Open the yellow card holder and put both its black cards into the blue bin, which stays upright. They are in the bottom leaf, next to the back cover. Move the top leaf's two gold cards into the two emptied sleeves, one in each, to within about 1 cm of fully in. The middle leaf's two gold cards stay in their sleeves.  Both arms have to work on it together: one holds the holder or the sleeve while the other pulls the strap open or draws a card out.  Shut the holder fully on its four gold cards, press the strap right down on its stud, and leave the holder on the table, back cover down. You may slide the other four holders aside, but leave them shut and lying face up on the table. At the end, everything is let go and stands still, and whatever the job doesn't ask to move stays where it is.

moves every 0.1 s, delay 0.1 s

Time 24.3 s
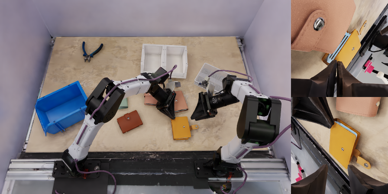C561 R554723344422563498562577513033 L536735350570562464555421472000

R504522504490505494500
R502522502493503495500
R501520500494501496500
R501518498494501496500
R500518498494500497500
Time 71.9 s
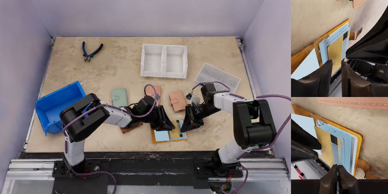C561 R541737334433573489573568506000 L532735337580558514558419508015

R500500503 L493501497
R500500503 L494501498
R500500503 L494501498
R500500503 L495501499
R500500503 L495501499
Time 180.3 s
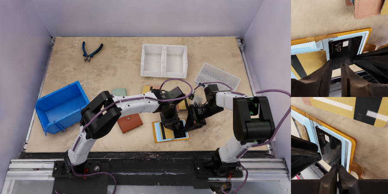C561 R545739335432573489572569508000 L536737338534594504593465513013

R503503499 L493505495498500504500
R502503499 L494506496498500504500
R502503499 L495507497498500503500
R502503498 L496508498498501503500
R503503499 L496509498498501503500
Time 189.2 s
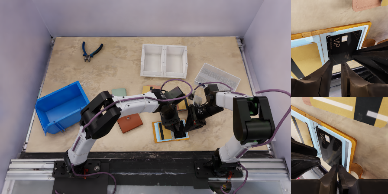C561 R545739335432573489572569508000 L537736336536593501592464512013

R503502499 L500498501
R503502499
R502502498
R502503498 L498502500
R502503498 L498502500
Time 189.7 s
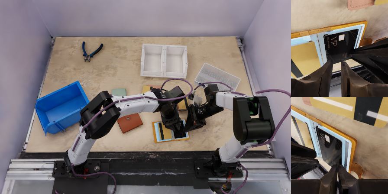C561 R545739335432573489572569508000 L537735336537593501592463512013

R502502499 L498502500
R502502499 L498502500
R502502499 L498501499
R503502499 L499501499
R503502499 L499501499
R503502499
R502502498
R502503498
R502503498 L497503501502499496500
R502502499 L494504503504499494500
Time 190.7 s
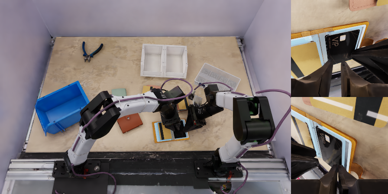C561 R545739335432573489572569508000 L537735336537593501592464512013

R502502499 L494505502504499493500
R503502499 L497506503504499493500
R503503499 L499509505504499493500
R503502499 L498512505503499495500
R502502498 L498512505502499496500
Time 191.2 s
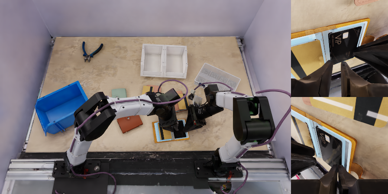C561 R545739335432573489572569508000 L535736335542590505590457511013

R502503498 L499510505501499496500
R502503498 L499510504501500497500
R502502499 L498510502
R502502499 L498508501
R503502499 L497508500
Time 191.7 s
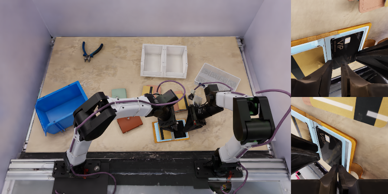C561 R545739335432573489572569508000 L535737336545589507588455511013

R503502499 L496508500
R503502499 L496508500
R502502498 L496508500
R502502498 L497507500
R502502498 L498505499
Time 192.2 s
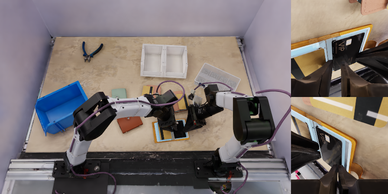C561 R545739335432573489572569508000 L534738337545589507588454511013

R502503499 L500502499
R502503499 L501501498
R502502499
R503503499
R503502499
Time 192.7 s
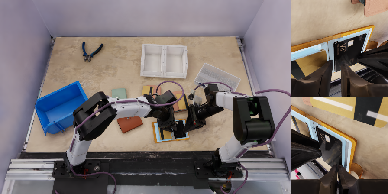C561 R545739335432573489572569508000 L534739337546589507588454511013

R503502499 L500501502501499500500
R502502499 L500502504502498501500
R502502498 L499502506503498501500
R502503498 L499503508504497501500
R502502499 L499503507503497502500
R503502499 L498503506503498502500
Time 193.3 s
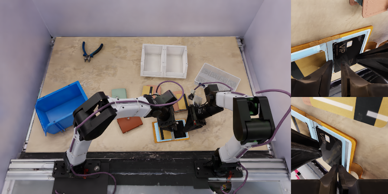C561 R545739335432573489572569508000 L535739337546588508588453510013

R503502499 L499502505502498501500
R503502499 L500501505502498501500
R502502498 L501500506503498500500
R502502498 L502500506503498500500
R502502498 L503500507503498499500
R502502499 L503499506503498499500
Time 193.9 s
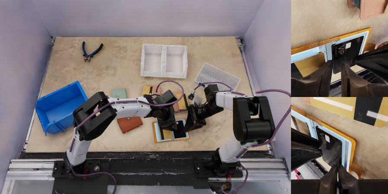C561 R545739335432573489572569508000 L535739338547588509588453510013

R502503499 L503499507503498499500
R502502499 L504498507503498498500
R503502499 L504498507503498498500
R503503499 L504498507503498498500
R503503499 L504498507503498499500
R502503498 L504498507503498499500
R502503498 L504498506503498499500
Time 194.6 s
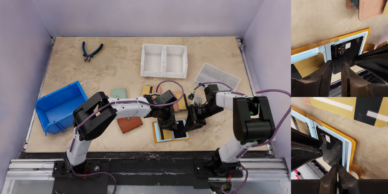C561 R545739335432572489572569508000 L535739338547588510587452510013

R502503498 L504498505502499499500
R503502499 L504498505
R503502499 L504498505
R503502499 L504498505
R502502498 L504498504
R502502498 L504498504
R502503498 L504498504
R503502499 L504498503
R503502499 L504498503
R503502499 L503498503
R502503498 L503498503
R502502498 L503498502
R502502498 L503498502
R503502499 L503498502
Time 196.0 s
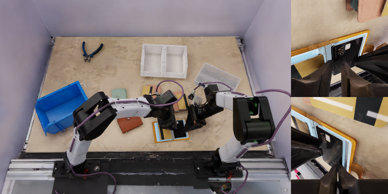C561 R545739335432572490572569508000 L535739339547588511587452510014

R503502499 L503498502
R503502498 L503498501
R502502498 L503498501
R502502498 L502498500
R502502498 L502499500
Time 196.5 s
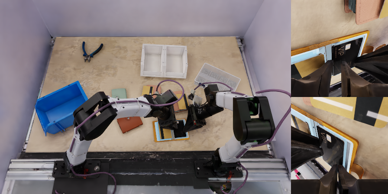C561 R545739335432572490572569509000 L536739339547588512587452510014

R503502498 L501498499
R503502499 L501499499
R503502498 L501499499
R502502498 L502496500500500498500
R502503498 L502494500
R502503498 L502492500501500497500
R503502499 L503489500501500497500
R503502499 L503487500501500496500
R503502498 L503485500502500496500
R502502498 L503485500502500496500
R502502498 L503485501502500496500
R502502498 L503485500502500496500
R503502498 L503485500502500496500
R503502499 L503485500501500496500
R503502499 L503485500502500496500
R502502498 L503485500501500496500
R503503498 L503487500501500496500
R503503498 L502491499
R504503499500499497500 L502496499
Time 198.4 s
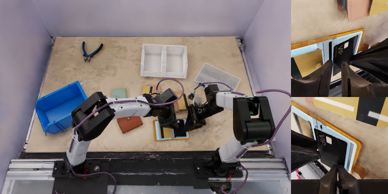C561 R544739335431571490571570508000 L536736340549586513586450509014

R504504498500499496500 L501500498
R504504499500499496500 L501501498
R504504499500499496500 L500501498
R504504499500499496500 L501500498498503496500
R504504499500499496500 L501500499497506492500
R504504499500499496500 L501499498496509489500
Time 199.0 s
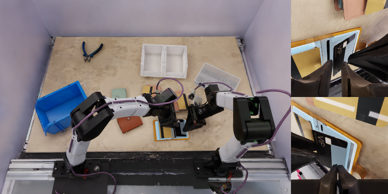C561 R544739335430571490571570508000 L536735340550585513585448509014

R504504499500499496500 L501498498496510487500
R504504499500499496500 L501497498498509486500
R504504499500499496500 L501496498499507485500
R504504498500499496500 L501495498501505484500
R504504499500499496500 L502495498501504483500
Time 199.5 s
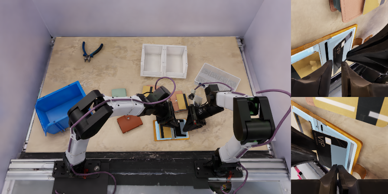C561 R544739335430571490571570508000 L536735340564577505577436506014

R504504499500499496500 L502495498501503487500
R504504498500499496500 L502496498500503492500
R504504499500499496500 L502496498500502496500
R504504499500499496500 L502497498
R504504499500499496500 L502497498
